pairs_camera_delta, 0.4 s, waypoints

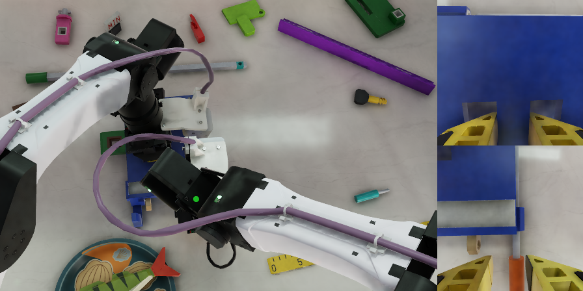R -19 89 838, -10 2 99, 99 -9 10, 24. L -100 -3 893, 13 42 90, 12 89 -44, 21. Camera 859, 4 -41 -91

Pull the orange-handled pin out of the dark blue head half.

R: position x=+5 y=+1 z=+23 rotation rx=-0.8 ry=+0.4 rz=-0.2 grip=-1 | L: position x=-2 y=-12 z=+4 rotation rx=+2.5 ry=-0.4 rz=+0.3 grip=-21
